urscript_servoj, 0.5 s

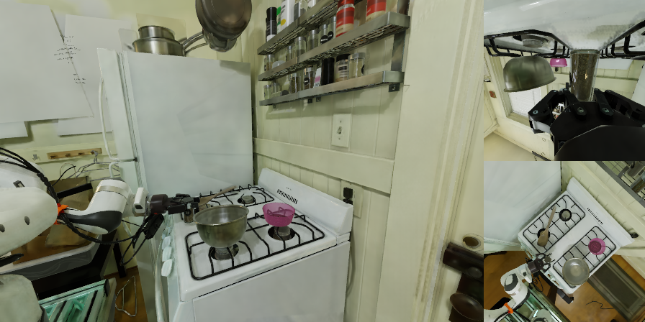R joints -32 -70 103 -149 -46 152 139, 407 287 99, 95 -31 -3, 31 95 -1, 42. Camera 308 -416 402, 38 90 -21, 92 -40 -4
servoj([-0.5550, -1.2245, 1.8062, -2.6089, -0.8030, 2.6503, 2.4318])
rq_move(133)

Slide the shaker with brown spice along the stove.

servoj([-0.5677, -1.1984, 1.8082, -2.6039, -0.8120, 2.6476, 2.4430])
rq_move(252)
